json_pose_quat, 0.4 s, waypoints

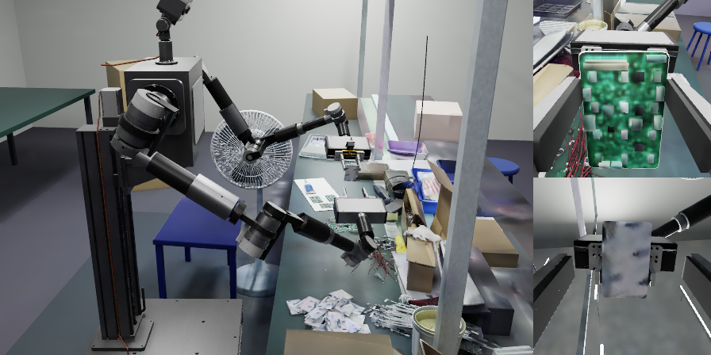R 658 9 237, -1 99 16, -100 -1 1, 56. L 659 85 293, 1 -96 -29, -100 -3 4, 43. Base. Camera 383 -1633 883, -1 94 -34, 100 1 0
{"right": {"position": [0.658, 0.009, 0.237], "rotation": [0.534, -0.458, 0.457, 0.544], "gripper": 0.056}, "left": {"position": [0.659, 0.085, 0.293], "rotation": [0.426, 0.583, -0.553, 0.416], "gripper": 0.043}, "base": [0.000, 0.000, 0.000]}

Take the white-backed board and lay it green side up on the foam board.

{"right": {"position": [0.660, -0.003, 0.260], "rotation": [0.536, -0.457, 0.456, 0.544], "gripper": 0.055}, "left": {"position": [0.659, 0.099, 0.324], "rotation": [0.398, 0.601, -0.570, 0.396], "gripper": 0.032}}
